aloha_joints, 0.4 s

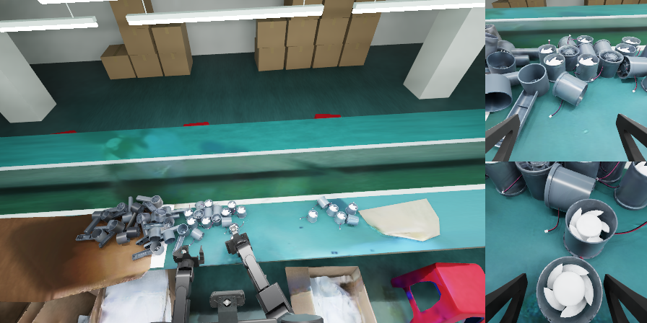R joints -18 -3 25 -82 -4 -3 53, 506 2 45, 67 29 -69, 39 -92 0, 77. L joints -4 -5 0 106 4 -1 -32, 446 222 103, 94 -2 -34, -2 -100 -2, 99. Camera -75 -53 1267, 69 -1 -72, -5 -100 -3
[-0.065, -0.082, 0.004, 1.849, 0.068, -0.011, -0.555, 0.99, -0.308, -0.056, 0.429, -1.433, -0.075, -0.044, 0.923, 0.77]

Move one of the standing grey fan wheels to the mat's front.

[-0.042, -0.131, -0.023, 1.852, 0.027, -0.066, -0.619, 0.77, -0.308, -0.055, 0.430, -1.434, -0.075, -0.051, 0.924, 0.40]
